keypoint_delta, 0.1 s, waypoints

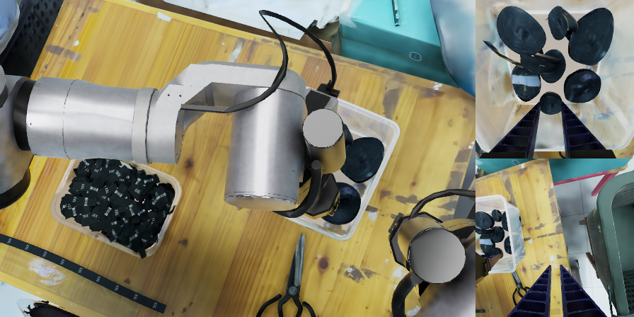R 84 725 75, 2 96 28, 85 13 -51, 15. L -81 822 158, 2 100 3, 89 -1 -45, 33. Camera 854, -18 95 25, 98 19 0

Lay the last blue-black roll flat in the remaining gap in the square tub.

R501500501503500497496499501 L500503500495500502506499497
